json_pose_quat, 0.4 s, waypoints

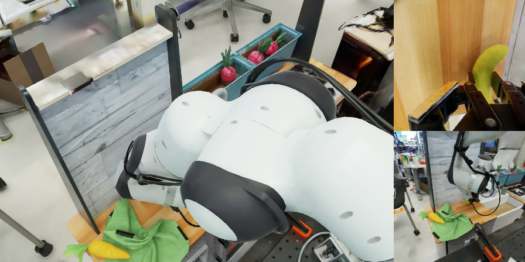R 665 -39 26, 34 -10 -93, 94 7 34, 27. Camera 182 290 910, 48 -43 -76, -67 -74 0
{"arm": {"position": [0.665, -0.039, 0.026], "rotation": [0.161, 0.678, 0.712, 0.085], "gripper": 0.027}}

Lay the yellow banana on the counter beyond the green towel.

{"arm": {"position": [0.673, -0.036, 0.023], "rotation": [0.157, 0.681, 0.710, 0.087], "gripper": 0.000}}
